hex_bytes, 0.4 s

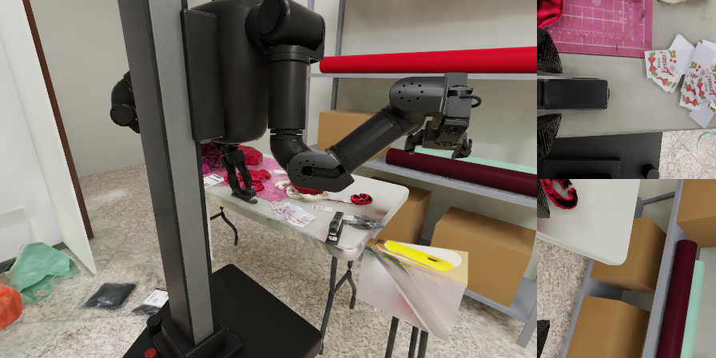R 471 221 752, 35 59 73, 90 0 -43, 92. L -95 436 986, 33 90 -28, -64 0 -77, 39. Camera 468, 0 36 93, 100 0 0

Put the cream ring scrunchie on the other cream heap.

80080080080080080000088D7FC6F77FC7FA7EC81D
